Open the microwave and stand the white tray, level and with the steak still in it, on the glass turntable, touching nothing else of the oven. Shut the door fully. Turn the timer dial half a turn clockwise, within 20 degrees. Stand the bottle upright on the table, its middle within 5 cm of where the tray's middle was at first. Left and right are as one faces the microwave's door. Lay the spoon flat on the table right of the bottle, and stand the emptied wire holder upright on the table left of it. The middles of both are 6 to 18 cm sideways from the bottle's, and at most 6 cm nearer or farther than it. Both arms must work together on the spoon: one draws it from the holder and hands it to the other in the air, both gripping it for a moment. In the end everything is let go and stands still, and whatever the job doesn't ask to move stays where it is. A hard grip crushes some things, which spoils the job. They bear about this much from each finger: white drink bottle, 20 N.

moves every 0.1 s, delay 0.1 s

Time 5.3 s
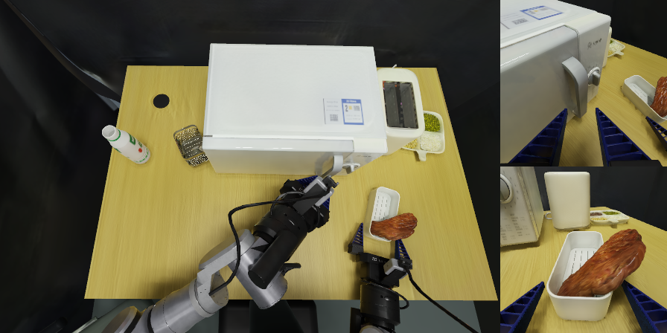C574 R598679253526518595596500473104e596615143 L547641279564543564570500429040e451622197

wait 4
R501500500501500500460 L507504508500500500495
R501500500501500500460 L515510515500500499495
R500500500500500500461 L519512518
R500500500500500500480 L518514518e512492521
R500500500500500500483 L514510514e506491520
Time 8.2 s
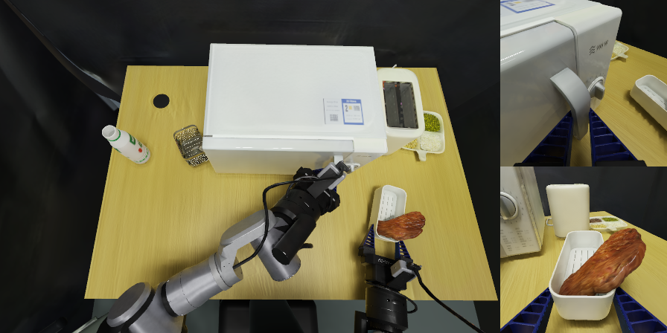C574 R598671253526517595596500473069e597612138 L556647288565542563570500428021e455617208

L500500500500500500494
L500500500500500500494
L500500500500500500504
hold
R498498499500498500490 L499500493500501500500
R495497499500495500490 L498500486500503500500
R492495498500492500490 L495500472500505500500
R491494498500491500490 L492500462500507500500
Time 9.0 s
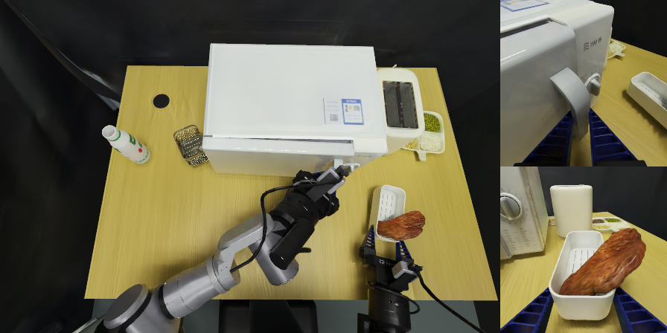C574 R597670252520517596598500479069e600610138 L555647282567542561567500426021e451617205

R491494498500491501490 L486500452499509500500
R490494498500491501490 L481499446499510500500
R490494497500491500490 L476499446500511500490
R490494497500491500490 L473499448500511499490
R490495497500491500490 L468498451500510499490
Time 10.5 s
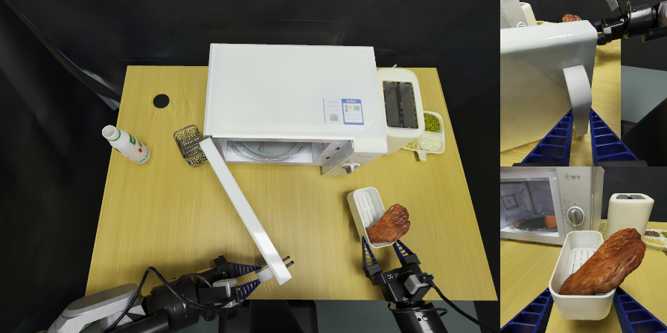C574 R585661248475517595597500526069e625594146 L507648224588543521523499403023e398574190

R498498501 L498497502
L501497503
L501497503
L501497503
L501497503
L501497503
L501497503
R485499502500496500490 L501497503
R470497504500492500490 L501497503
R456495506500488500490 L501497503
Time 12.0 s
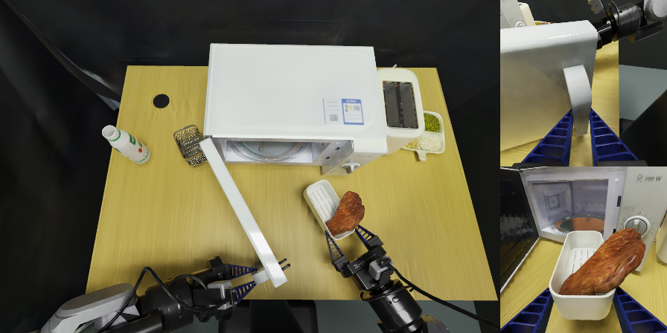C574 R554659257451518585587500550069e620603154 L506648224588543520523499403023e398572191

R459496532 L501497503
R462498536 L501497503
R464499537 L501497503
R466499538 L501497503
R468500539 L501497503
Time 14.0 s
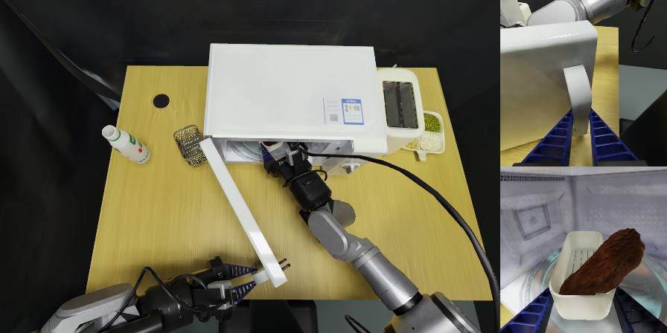C574 R515663319451517585587500550069e580618206 L506648224588543520523499403023e398572191

R499504501 L501497503
R502502501 L501497503
L501497503
L501497503
L501497503
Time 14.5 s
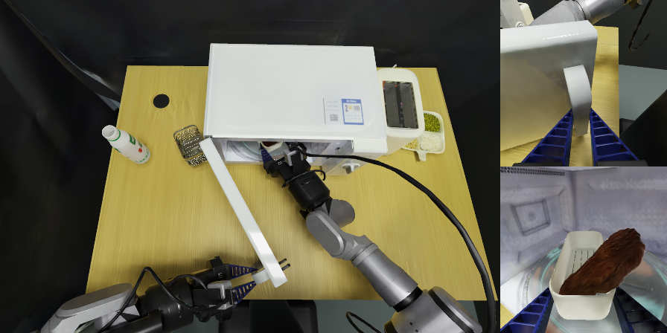C574 R515664319451517585587500550069e580617208 L506648224588543520523499403023e398572191

L501497503
L501497503
L501497503
L501497503
R500500500500500500517 L501497503
R500500500500500500517 L501497503
R500500500499500500514 L501497503
L501497503
L501497503
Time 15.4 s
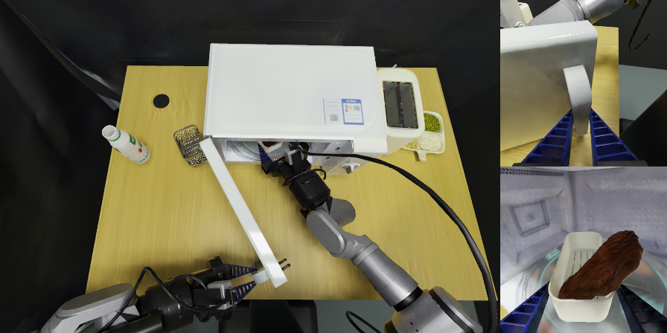C574 R515664319451517585587500550085e580617207 L506648224588543520523499403023e398572191

R499502498 L501497503
R499501499 L501497503
R503500490 L501497503
R507499482 L501497503
R511499470 L501497503
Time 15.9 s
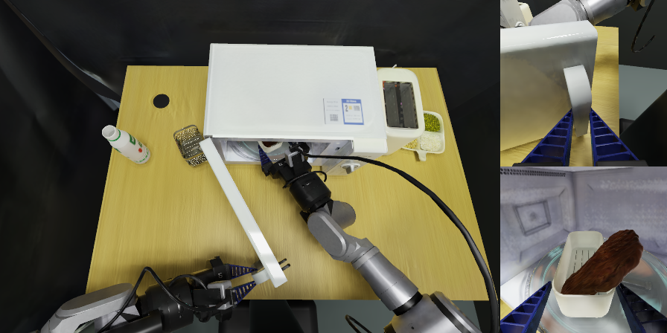C574 R516664315451518585586500550085e581620200 L506648224588543520523499403023e398572191

R512494463 L501497503
R517491454 L501497503
R521489450 L501497503
R526488445 L501497503
R530487443 L501497503
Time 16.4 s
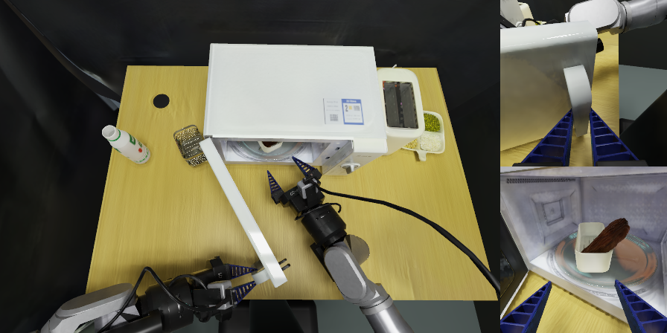C574 R524660292450517585586501550085e584625174 L506648224588543520523499403023e398572191

R527491452 L501497503
R519493462 L501497503
R509495480 L501497503
R503499494 L501497503
L501497503
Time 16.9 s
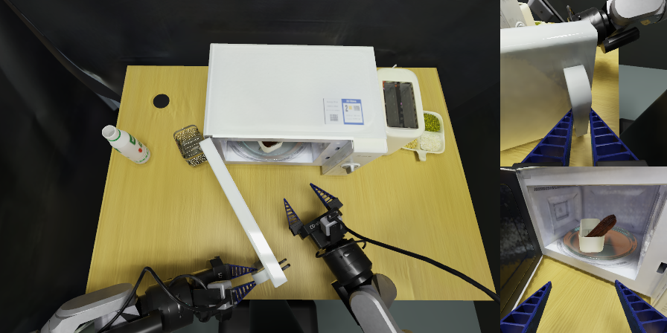C574 R532657276451518585587501550085e593622157 L506648224588543520523499403023e398572191

L501497503
L501497503
L501497503
L501497503
L501497503
R517498495502503498475 L501497503
R534496491504506496475 L501497503
R549497485506508494484 L507497506501498500504
R556495484507509493500 L514497508501497500500
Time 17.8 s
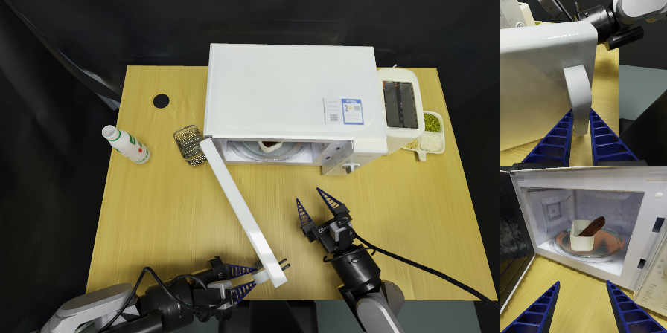C574 R545655274458514590590494543061e598618152 L507648224588543521524499403023e399576190

R557496482506509493500 L525497514501495499500
R556495482506509494500 L533497519501493499500
R557495482506510493500 L540497526501491499500
R557495482506510493500 L545497531501490500490
R548497485505508494500 L545498537500489500504
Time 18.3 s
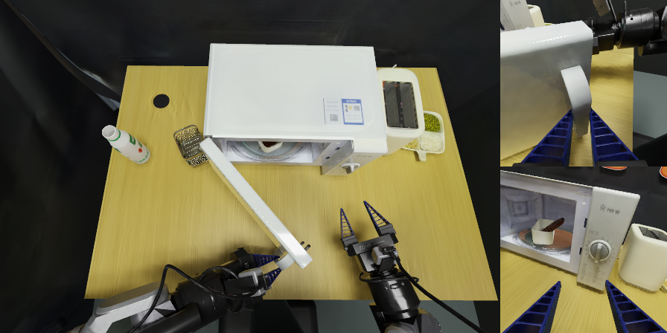C574 R574652265476507597594479525060e610608144 L525648234584543533536500407023e408595189

R538498488503506495500 L543498539500489499500
R519499494501503498500 L539498542500490499500
R507501498 L536499544500490500500
R501500499 L533499547500490500500
L530500549500490500500
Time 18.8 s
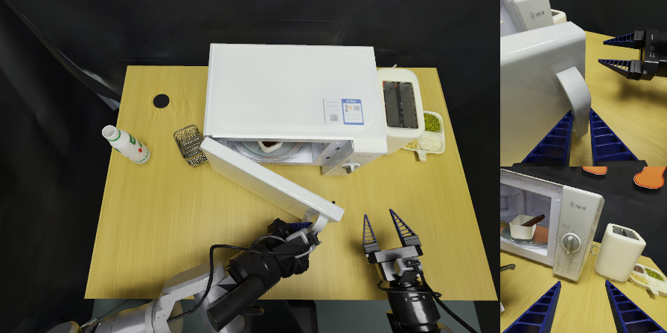C574 R583651262481505598595475520060e613604142 L544647256577542548553500415022e431615194

L525500551500490500500e549515514
L522500552500489500500e548510514
L516501547500490500500
L512501541500492500500
L507502530499495500500
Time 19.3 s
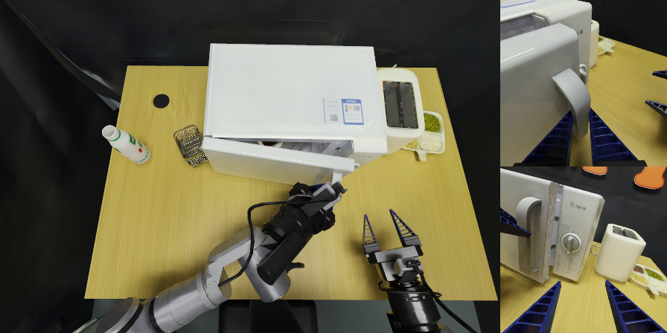C574 R583651262481505598595475520060e613604142 L555647281568542561567500426021e451620202

L504502521499496500500
L502502513
L502502508500498500500e502495509
L501502507e499494511
L501502506
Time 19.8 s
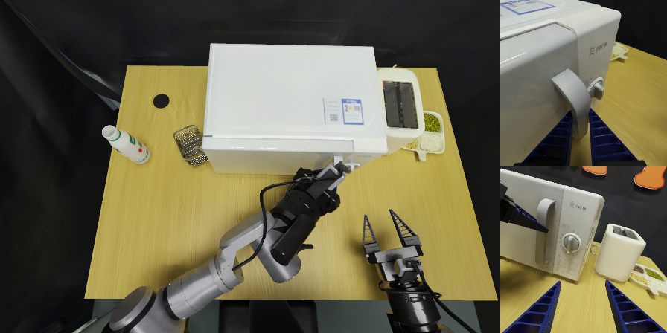C574 R583651262481505598595475520060e613604141 L556647288565541564570499429021e456618207

L500502504
L499501503
L498501502
L498501502
L498501502
L498501502
L498501502
L498501502
R498500502501499489471 L498501502500500501515
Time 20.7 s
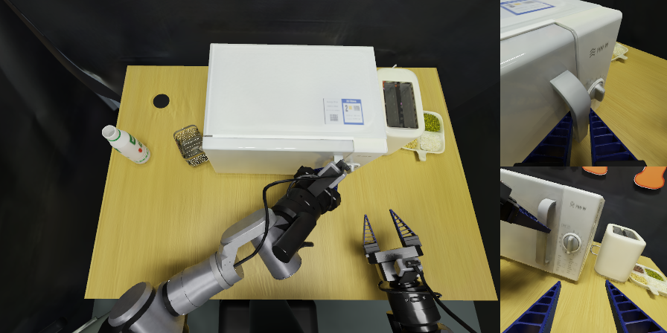C574 R583651262481505598595475520060e612605141 L557647288565542563570499428021e455617208

R497500504502498479471 L498501502500500501515
R496499507503498473482 L491496492500500501510
R495498508504498469500 L484490482
R495498508504497468500 L475485475499499500494
R495498507504497467500 L469484473499497499494e469503482
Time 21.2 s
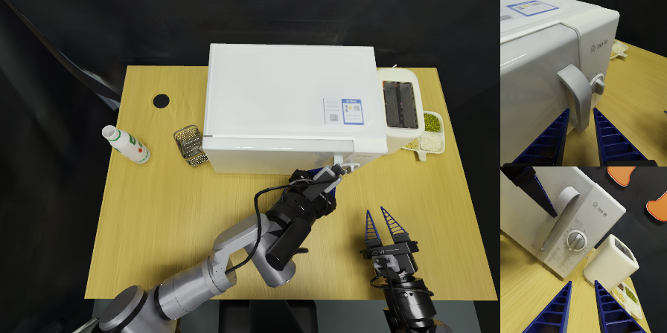C574 R580651265479510597568430522032e604608139 L550644283564543563570500429033e450618205

R496498507504498467500 L454488480496490500500
R495499507503498467500 L443493486493484502500
R496498508503498467500 L437495494492480503500
R496498508504497468500 L437496496492479503500
R496498507503498474500 L437497497492479503500e496506479
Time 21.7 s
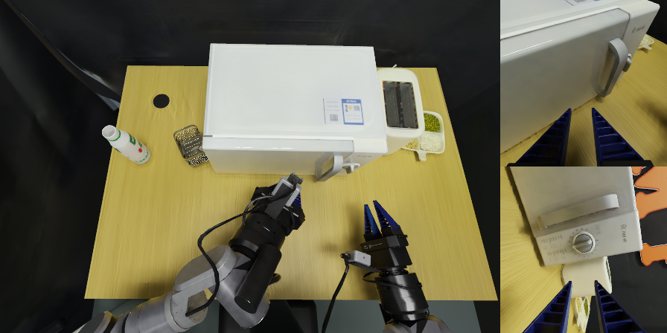C574 R578650268482516597511402518032e593613137 L521641278542553574588496452030e440620194

R497499506502499480500 L436497497491479503500e498505482
R498498504501499491500 L436498498491479502500
R500499502 L436498499492479502500
L436501503491479503500
L437502507491480503500
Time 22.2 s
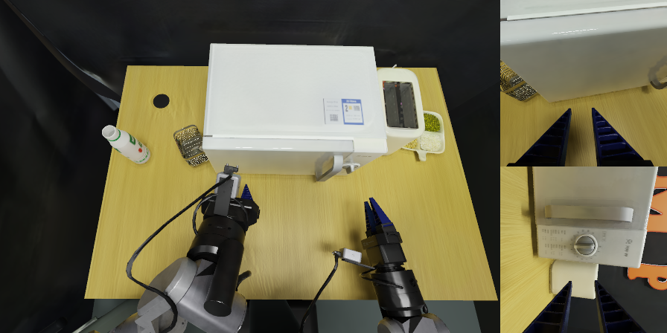C574 R577650269483518597493402517032e590614137 L488641277510567574599497489030e437620190

L441504515492482502500
L445507519492483501500
L452510527493485501500
L457512532494487500500
L461514537494489499500
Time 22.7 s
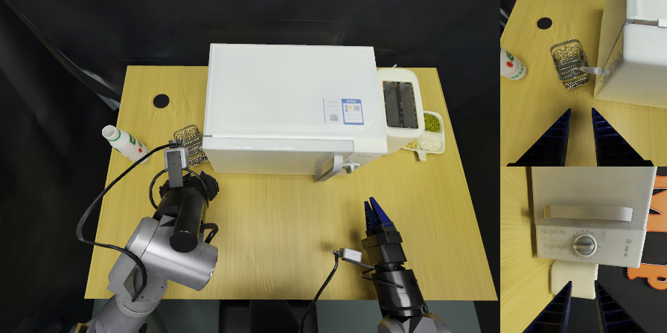C574 R577650270483517597494402517032e590614138 L461645289489576564598499518030e436617198

L463515539494490499500
L471513532495492499500
L477510524496494500500
L488505513498497500500
L497501505
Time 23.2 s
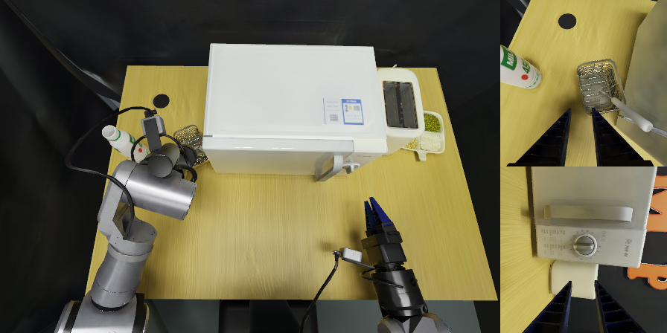C574 R577650270483517597494402517032e590614138 L448651303482581556595500530030e438612208

hold
hold
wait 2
Re498501500
R499500500501500498500e498501500
R499499501501500497500e498501501
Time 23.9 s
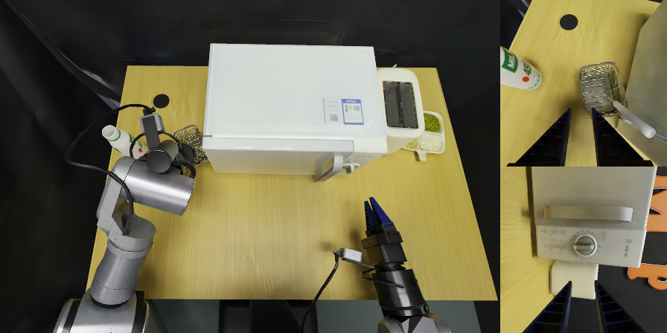C574 R577650270484517597492402516032e590615138 L448651303482581556595500530030e438612209

R497498502501499497500e499501501
R496497502502499495500e499501502
R496497502502499494500e499501502
R495498502502499493500e499501502
R495497503503498492500e500502502
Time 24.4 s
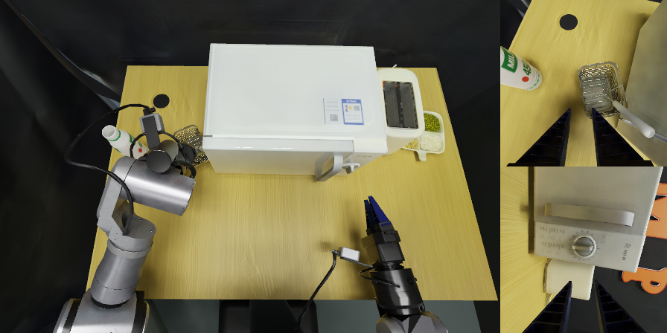C574 R576649271484517597483402514032e589615138 L448651303482581556595500530030e438612209

R495497503503498491500e500502503
R495497503503499490500e499502502
R495497503503499489500e499502502
R495497503503499489500e499502503
R495496503503499489500e499502503
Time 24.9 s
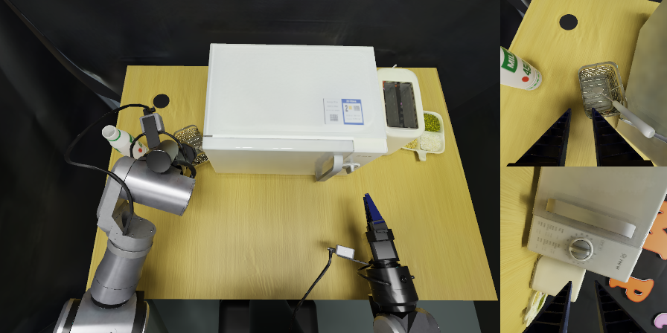C574 R574648272485515598465407509032e589616140 L448651303482581556595500530030e438612209

R495497504503499488500e499502503
R495497504503499487500e499502504
R495497504503499487500e499502503
R496498504502499487500e498502503
R496498504502500487500e498502503
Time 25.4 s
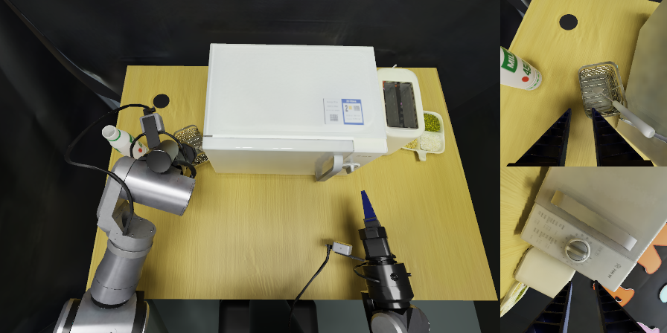C574 R573647274486514598443418504032e589617142 L448651303482581556595500530030e438612209

R496499503502500487500e499502504
R496499503502499487500e499502504
R497500504502499487500e498502504
R497500504502500486500e498502504
R497500503501500486500e498502504
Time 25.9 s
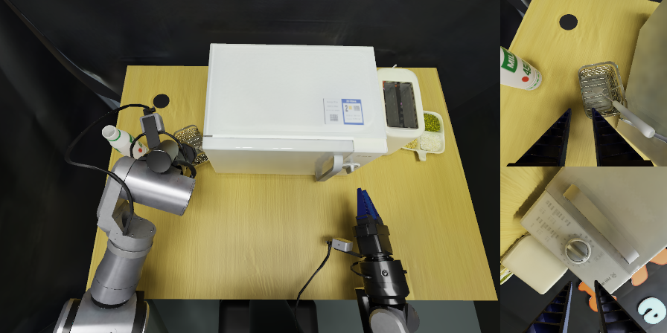C574 R572647276490515598425434502032e589618143 L448651303482581556595500530030e438612209

R496501503501500488500e498502503
R496500503501500488500e498502504
R497502503501500488500e499502504
R497501503501500489500e499502503
R497502502500500489500e499502503
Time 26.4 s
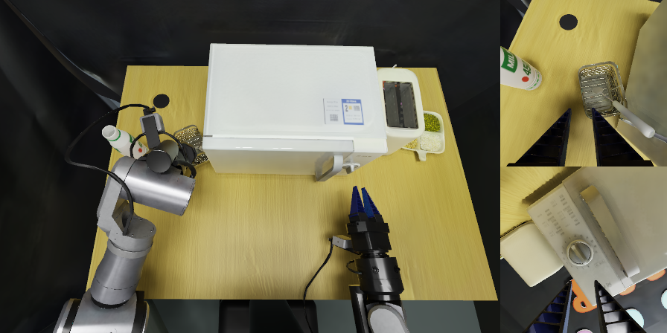C574 R571648277493516598412453501032e588619145 L448651303482581556595500530030e438612209

R497502502500500490500e498501502
R497501502500500491500e498501502
R498501502500500492500e499501502
R498501501500500493500e499501502
R498501501500500494500e499501501
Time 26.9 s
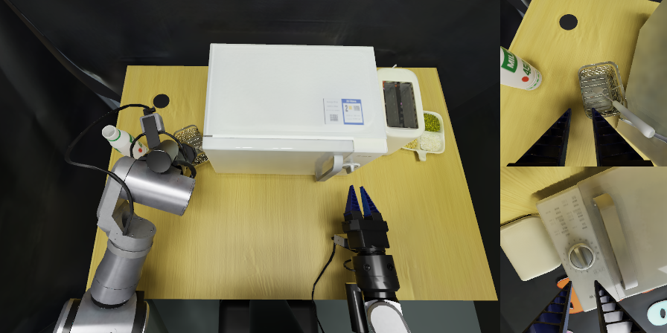C574 R570649278496518598405468502032e588619146 L448651303482581556595500530030e438612209

R498501501500500496500e499501501
R499500501500500497500e499501501
Re499500500
Re499500500
R499498500
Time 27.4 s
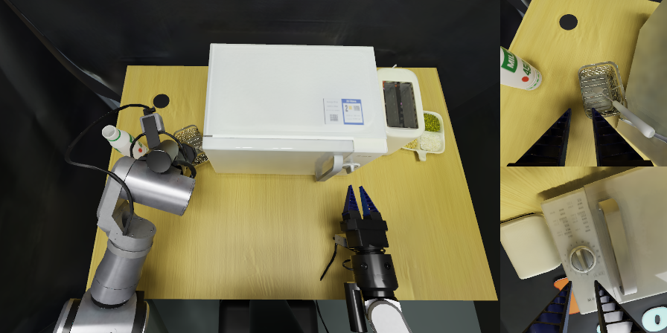C574 R570650278496519598404472502032e588620147 L448651303482581556595500530030e438612209

R499498500
hold
hold
hold
R499504511 L497512508500501500500
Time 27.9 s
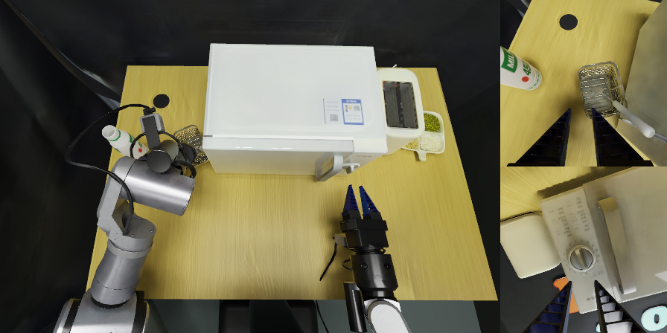C574 R569650279496519598404472502032e588620149 L448651303482581556595500530030e438612209

R499508523500499499500 L494524516500502500500
R500508528 L492530517
R501508527 L493529517
R500506520 L494523513
R500503514 L495516509
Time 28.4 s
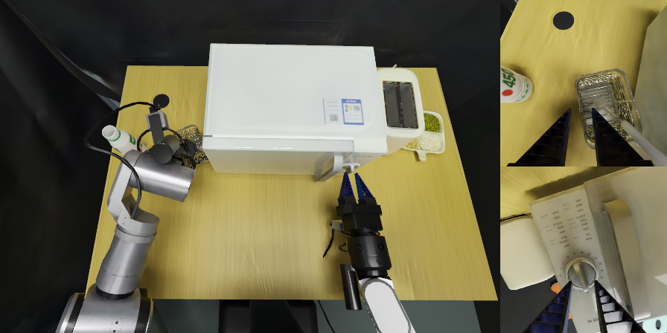C574 R569653290496518598404473501032e587623157 L446663312484581557596500528030e440611211

R501502506 L497507505
R501501502 L499502502
hold
hold
hold
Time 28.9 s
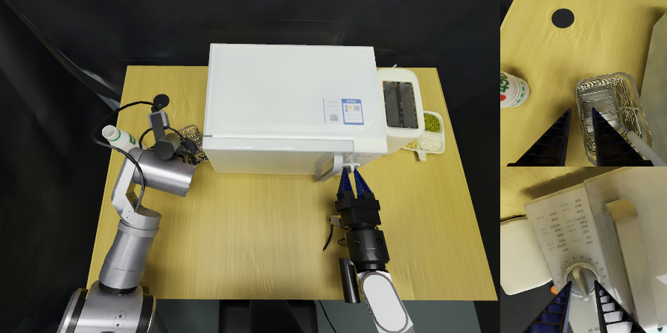C574 R569653291496519598404473501032e586624159 L445665313483581556596500528030e441610212

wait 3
R500500500500500500494 L499500500500501500494
R500500500500500500494 L499500500500501500494
R500500500500500500488 L499500499500500500488
R500500500500500500488 L499501499500500500488
R500500500500500500488 L499501499500500500489
R500500500500500500490 L499500500500500500492
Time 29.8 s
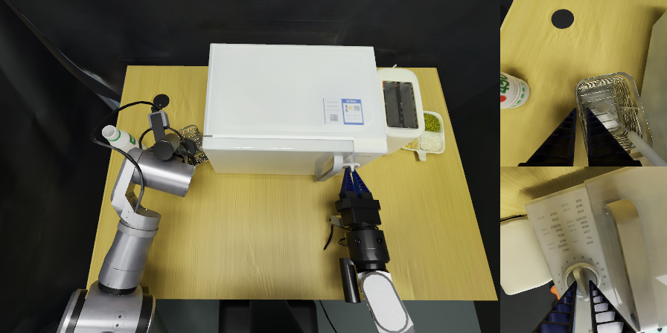C574 R569654291496519598404473501014e587624159 L445665313484581556596500528012e441610212

R500500500500500500492 L500500500500500500493
R499499500500500500493 L500500500500500500495
R499499500500500500495
R499499500500500500495
R499499500500500500504
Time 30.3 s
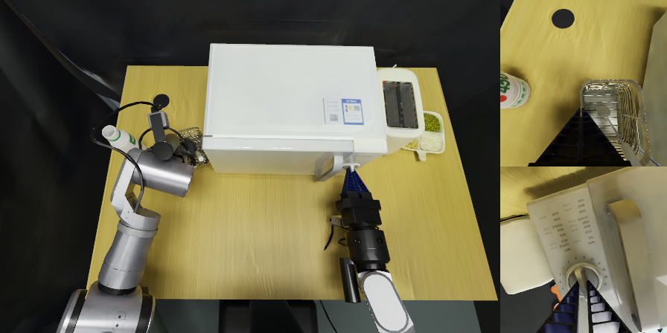C574 R569654291496519598404473501012e587624160 L445665313484581556596500528002e440610212

hold
R499499500502500510500 L500500500500500500504
R499499499502501519500
R499500499504501529500 L499494499
R499500500506503539500e524495521 L498488498
